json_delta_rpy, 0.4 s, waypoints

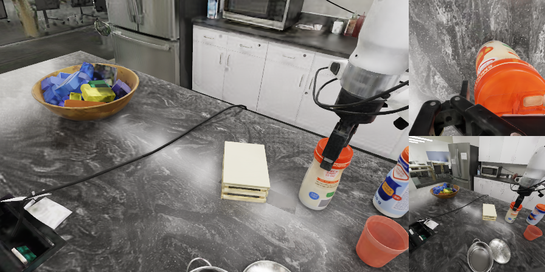R 383 22 141, 1 0 -100, 9 100 0, 87. Camera 387 559 517, 42 -68 -59, -83 -56 5

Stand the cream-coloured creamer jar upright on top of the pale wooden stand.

{"arm": {"position": {"x": 2.8, "y": 0.4, "z": -2.7}, "rotation": {"roll": 0.0, "pitch": 0.5, "yaw": 0.1}, "grip": 1.00}}
